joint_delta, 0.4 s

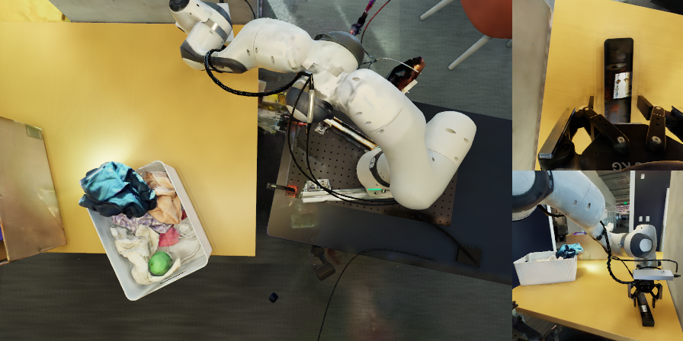R joints -20 69 -5 -57 -3 120 -44, 667 -312 19, -16 -7 -98, -41 91 0, 75. Camera 392 170 1122, 2 -7 -100, -97 -23 0

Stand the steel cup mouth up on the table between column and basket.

R502478500479500501502499
